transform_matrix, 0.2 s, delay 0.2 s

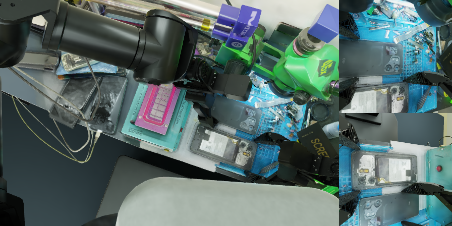R 270 -128 4, 2 60 -80, 100 -2 0, 80. L 367 -24 4, -1 -50 -86, -100 2 0, 75. Camera 151 55 838, 19 6 -98, 32 -95 0
right matrix: 0.018 1.000 0.017 0.270 0.802 -0.024 0.596 -0.128 0.597 0.003 -0.802 0.004; gripper: 0.080
left matrix: -0.019 -1.000 -0.011 0.367 -0.864 0.022 -0.503 -0.024 0.503 0.000 -0.864 0.004; gripper: 0.075

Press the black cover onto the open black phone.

right matrix: 0.018 1.000 0.016 0.269 0.802 -0.024 0.596 -0.128 0.596 0.002 -0.803 0.004; gripper: 0.066
left matrix: -0.019 -1.000 -0.011 0.362 -0.867 0.022 -0.498 -0.018 0.498 0.000 -0.867 0.015; gripper: 0.060
